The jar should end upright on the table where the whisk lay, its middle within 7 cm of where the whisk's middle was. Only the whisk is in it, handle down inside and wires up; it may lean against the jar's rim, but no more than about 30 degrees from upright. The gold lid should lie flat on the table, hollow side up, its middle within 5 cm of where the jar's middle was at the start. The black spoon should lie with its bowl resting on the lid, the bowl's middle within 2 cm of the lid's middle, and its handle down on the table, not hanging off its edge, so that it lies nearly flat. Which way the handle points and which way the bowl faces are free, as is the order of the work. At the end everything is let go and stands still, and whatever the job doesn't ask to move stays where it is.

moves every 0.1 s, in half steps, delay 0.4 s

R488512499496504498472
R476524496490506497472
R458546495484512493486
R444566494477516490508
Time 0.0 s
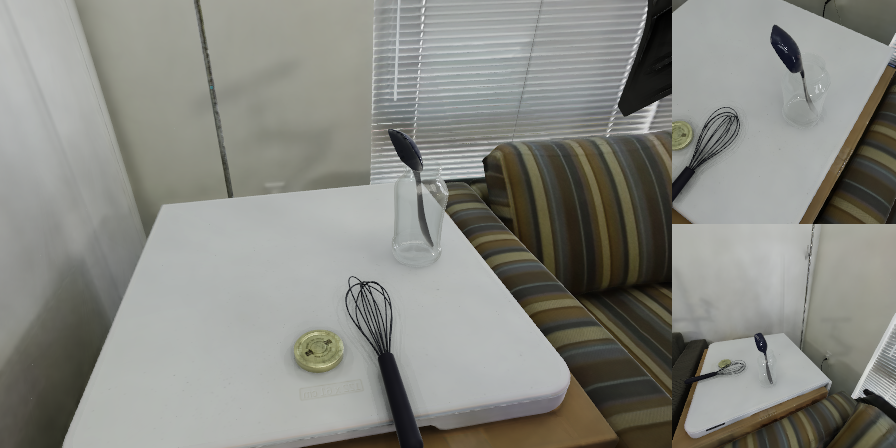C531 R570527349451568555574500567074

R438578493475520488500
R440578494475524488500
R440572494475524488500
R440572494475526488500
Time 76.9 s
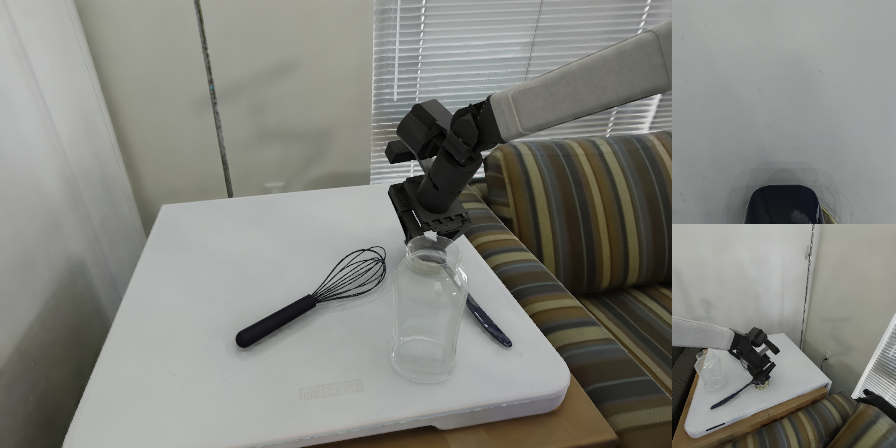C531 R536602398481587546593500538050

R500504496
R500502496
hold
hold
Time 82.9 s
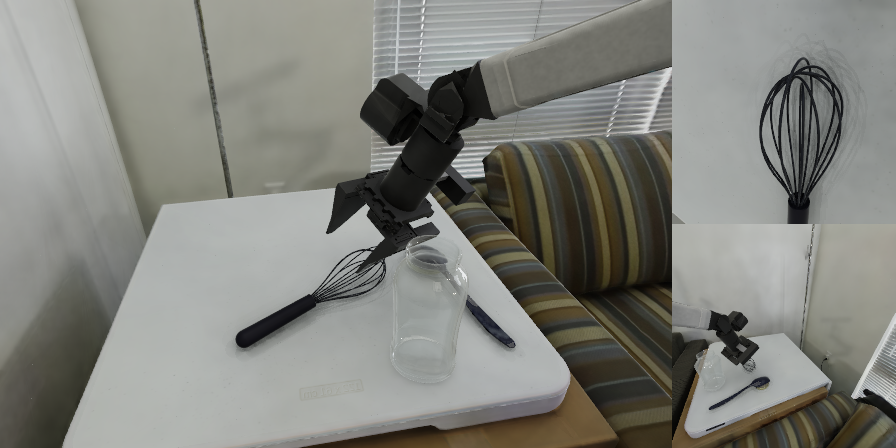C531 R502582373459588523555544430069

R502506500
R502506500
R502506500
R502506500
R502506500
R502506500
R502506500
R502506500
R500504500
R500504500
R496518504500500500491
R491532507500500500491
R483558511
R481580511
R479590510
R483570509
R479546510
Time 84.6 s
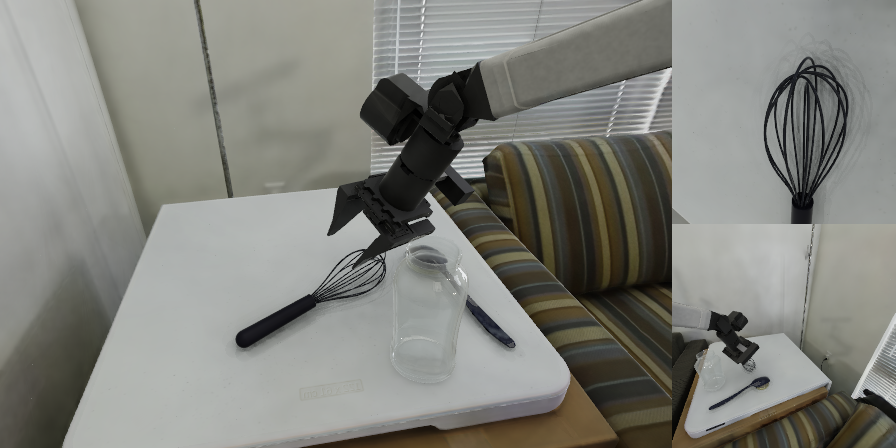C531 R502582374458588524555546430057

R475528512
R473524512
R479530509
R484534505
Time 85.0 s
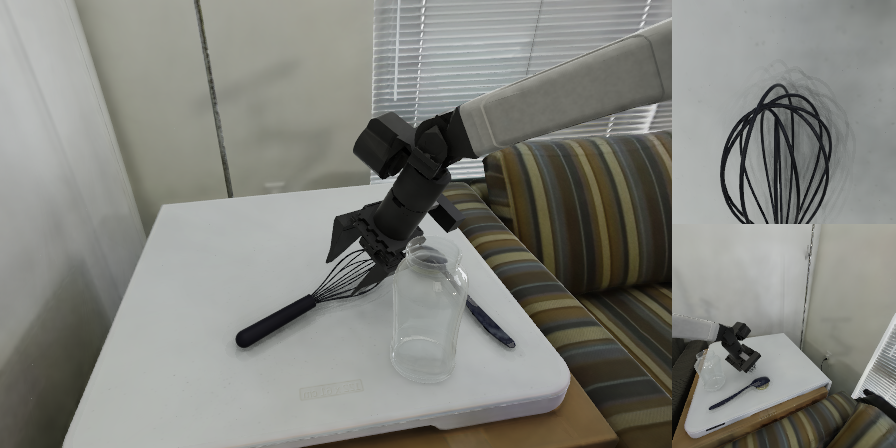C531 R501595374461589522556542429059

R484536503
R484528503
R484526503
R484526503
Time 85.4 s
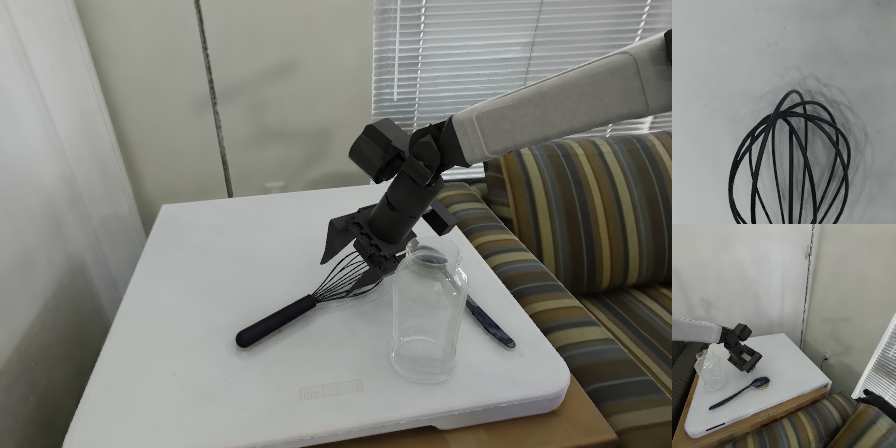C531 R499597376459588523556544429059

R484524501
R488522499
R488518499
R488516499
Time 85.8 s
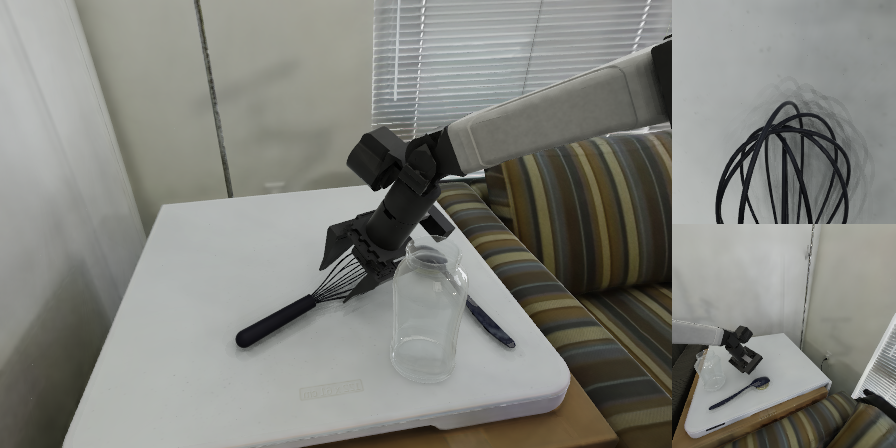C531 R498600377459588523556544429059

R488516499
R488516499
R492514497
R494510498
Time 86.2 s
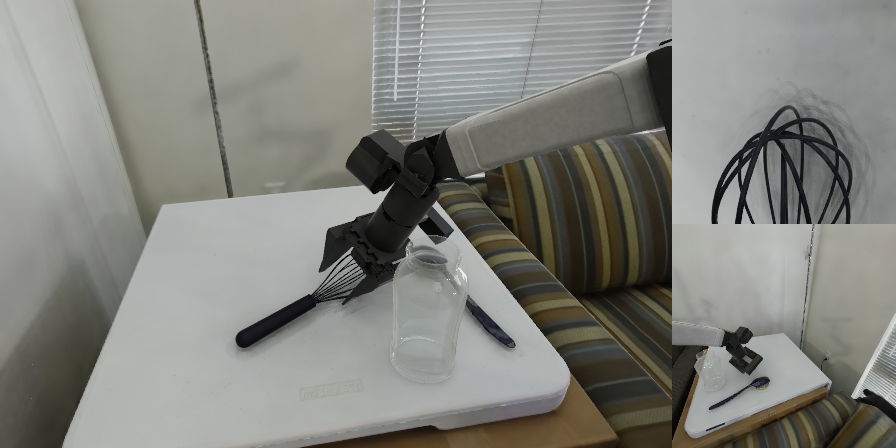C531 R498601377459589523556544429059

R498502502
R498498504
R500498504
hold
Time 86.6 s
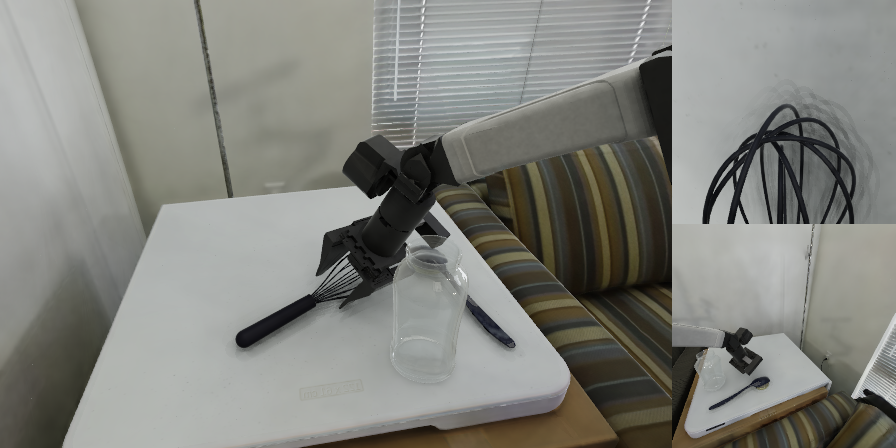C531 R497603376459588523556544430059

R504502502
R504502500
R504502500
R504502500
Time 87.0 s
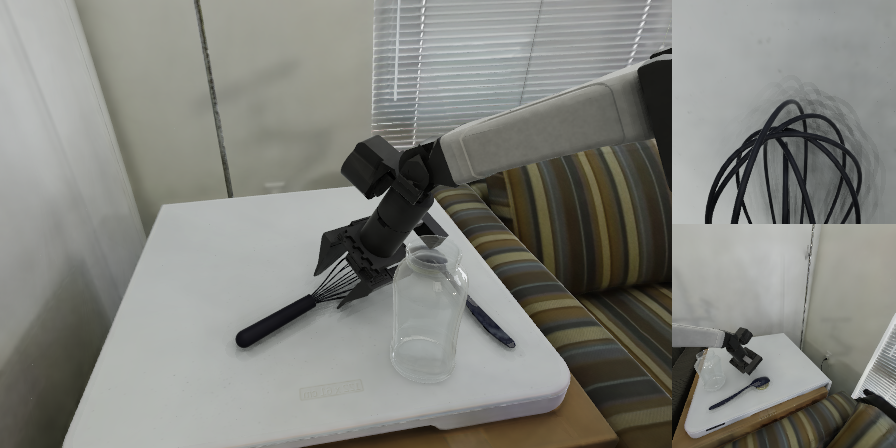C531 R496602376459588523555544430059

R504504500
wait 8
R502502500498500498460
R502502500498500498460
R502502500498500498460
R500502500500500498460
R500502500500500500460
R500502502500500500460
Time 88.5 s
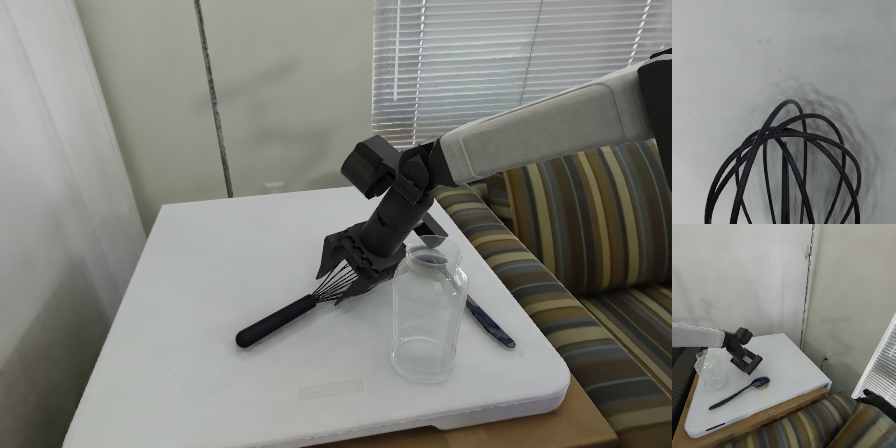C531 R496602376459588523555544430046

hold
hold
hold
hold
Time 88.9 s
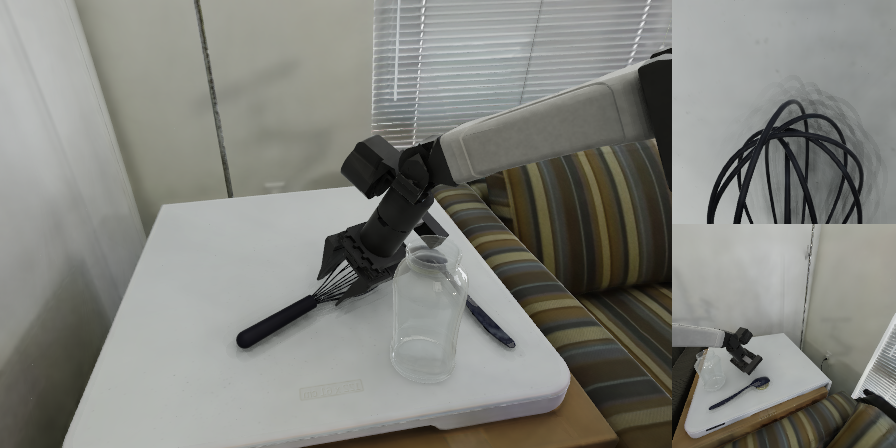C531 R496602376459588523556544429044

R500490500
R502480498
R510450507502498498490
R517422513504498496490
R526382528514494495490
R529342548526490498490
R514344553530492504490
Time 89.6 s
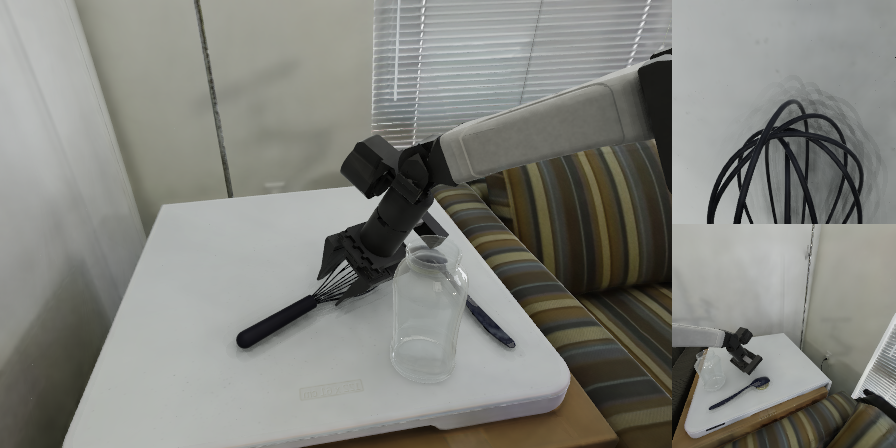C531 R496602376460589522556543429044

R494352554529494514490
R499328540533492508490
R500352524526492506490
R510322525534488502490
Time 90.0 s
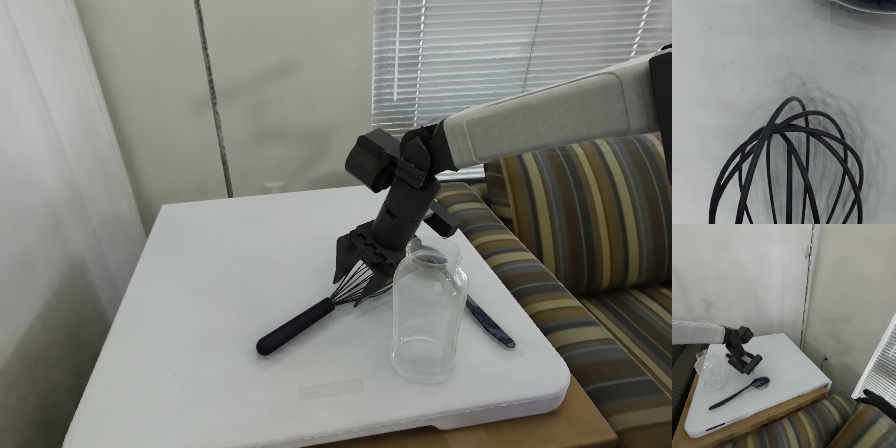C531 R503602374469593517562534429043

R500336526531492508490
R494356522527494512490
R503336512532490506490
R520316499538486497490
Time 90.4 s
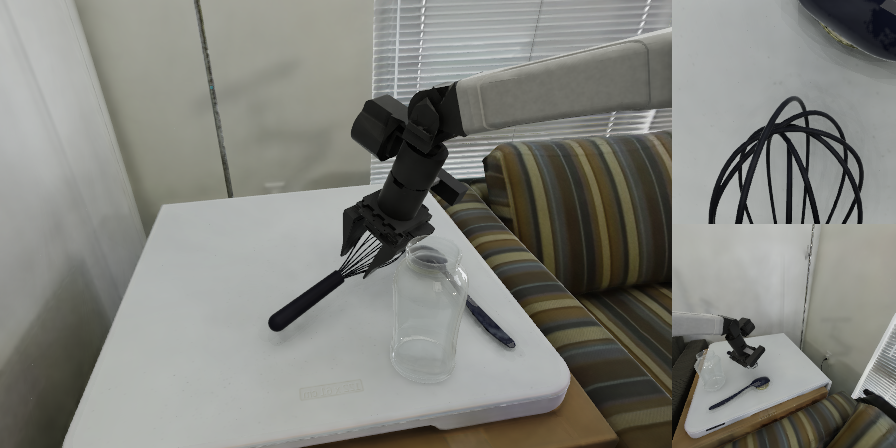C531 R506592378471593523565537434043

R518332501534488499490
R500350506531492508490
R507346486532488500490
R522336470537484491490
